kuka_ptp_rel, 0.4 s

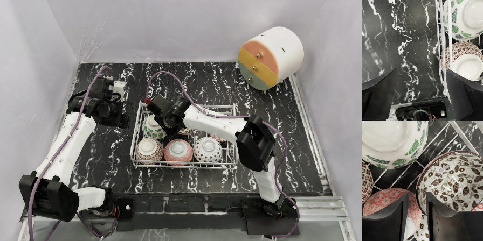R joints 56 117 99 -49 17 10, 289 51 107, 46 15 -87, 64 -74 21, 26. L joints -11 71 68 -58 0 0, 270 254 191, 50 -10 -86, -18 -98 0, 71. Camera -194 8 960, 52 2 -85, 0 -100 -2

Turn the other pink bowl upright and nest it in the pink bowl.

R: PTP_REL {A1 0.64, A2 -0.27, A3 8.84, A4 -8.71, A5 0.17, A6 1.19}
R: GRIP(26.4)
L: GRIP(71.2)
